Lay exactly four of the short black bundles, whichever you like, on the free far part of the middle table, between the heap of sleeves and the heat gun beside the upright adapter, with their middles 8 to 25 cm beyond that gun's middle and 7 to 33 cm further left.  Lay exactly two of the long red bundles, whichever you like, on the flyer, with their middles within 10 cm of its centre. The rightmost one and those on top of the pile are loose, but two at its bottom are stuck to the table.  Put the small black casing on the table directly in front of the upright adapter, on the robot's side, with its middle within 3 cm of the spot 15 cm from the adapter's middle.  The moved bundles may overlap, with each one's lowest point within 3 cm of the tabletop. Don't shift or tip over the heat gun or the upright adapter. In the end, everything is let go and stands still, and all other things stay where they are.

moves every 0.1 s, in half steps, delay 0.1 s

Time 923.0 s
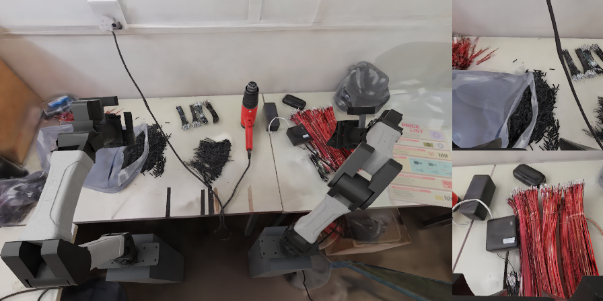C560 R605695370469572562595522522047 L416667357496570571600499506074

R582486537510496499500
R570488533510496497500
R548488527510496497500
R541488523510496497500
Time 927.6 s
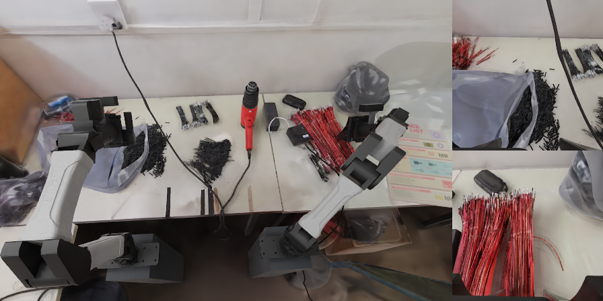C560 R624711388468568566595521524048 L416667357496570571600499506074

R492510497
R498504498
hold
hold
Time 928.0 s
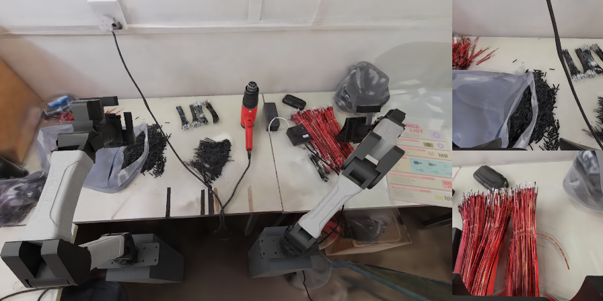C560 R623712387468569565595523523048 L416667357496570571600499506074

R500500498500500498460
R500500498500500498460
R506502498498500496466
R506500496498500494476
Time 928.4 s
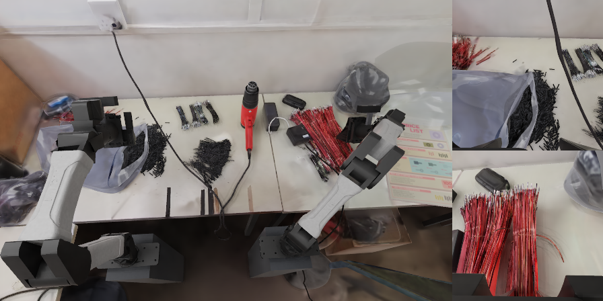C560 R622712388466568566594524523025 L416667357496570571600499506074

R506500496498500494476
R506500496498500494476
R510488495499500490490
R514474495499500486490
R520456493501500482490
R526438494504500476490
R530420494506498474490
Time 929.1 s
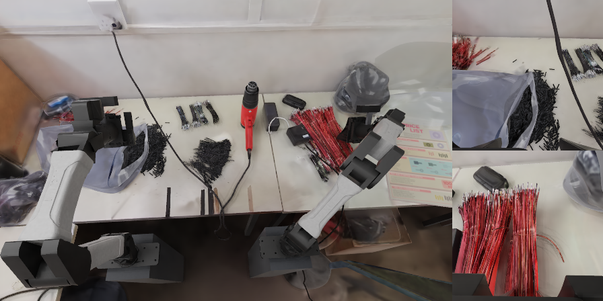C560 R623712387468569565595522522025 L416667357496570571600499506074

R532404496510498473490
R530406506514498477490
R527410514517498479490
R521418515517498483490
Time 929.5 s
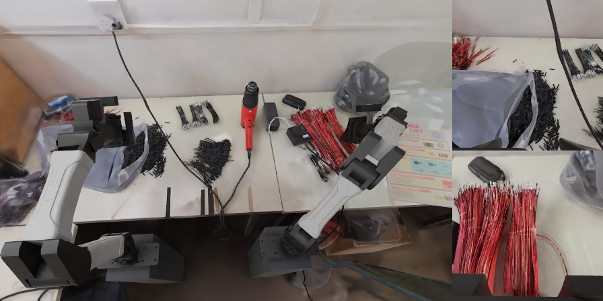C560 R625710384473574562596517522025 L416667357496570571600499506074

R517422515517496487490
R515424517517496487490
R515424517519496487490
R513430517517498489490
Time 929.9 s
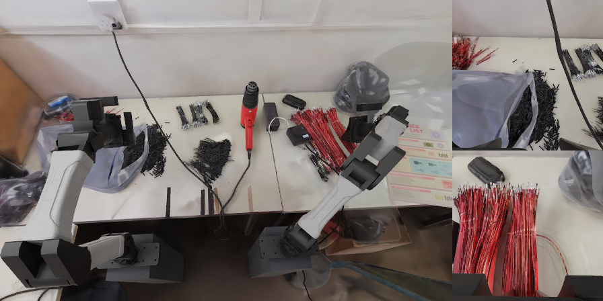C560 R625708385475574562596514522025 L416667357496570571600499506074

R507448514513498493490
R503476510508498499490
R498502502
R496514498
